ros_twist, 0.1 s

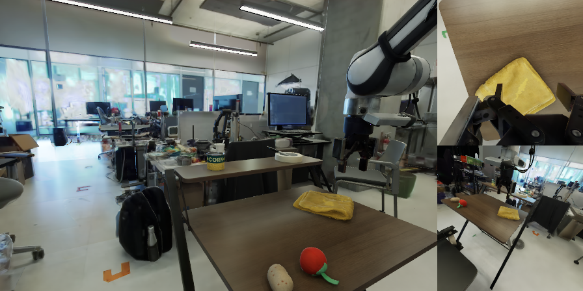R 677 -85 163, 0 1 -100, 12 99 0, 80. Camera 275 550 345, 90 -41 -17, -41 -91 2

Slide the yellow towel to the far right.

twist: {linear: {x: 0.003, y: 0.000, z: -0.001}, angular: {x: 0.00, y: 0.00, z: 0.00}}
gripper: {position: 0.080}
